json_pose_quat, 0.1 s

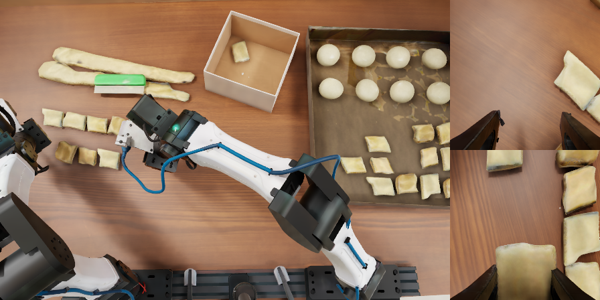R 290 183 83, 11 39 -92, 98 -22 2, 37. L 336 491 81, 50 36 -78, 58 -81 0, 45. Camera 38 27 919, 29 0 -96, -2 -100 -1
{"right": {"position": [0.290, 0.183, 0.083], "rotation": [0.120, -0.763, -0.613, -0.167], "gripper": 0.037}, "left": {"position": [0.336, 0.491, 0.081], "rotation": [0.100, -0.899, -0.289, -0.313], "gripper": 0.045}}

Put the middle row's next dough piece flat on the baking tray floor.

{"right": {"position": [0.294, 0.145, 0.086], "rotation": [0.130, -0.750, -0.628, -0.164], "gripper": 0.035}, "left": {"position": [0.336, 0.490, 0.081], "rotation": [0.099, -0.900, -0.289, -0.312]}}
